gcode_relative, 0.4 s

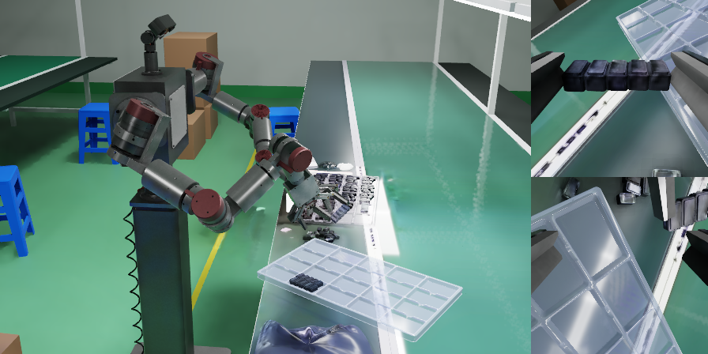R 503 -207 127, 29 49 -82, 78 37 50, 81. L 569 -131 125, 75 -60 -29, -66 -65 -38, 70. Camera 518 -1835 856, -10 93 -34, 99 11 0

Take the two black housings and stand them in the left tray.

T1 G91 G1 X0.0 Y0.0 Z0.0 A0.0 B0.0 C0.0 S82.6
T2 G91 G1 X83.6 Y182.7 Z-59.6 A-10.9 B17.3 C34.8 S63.5
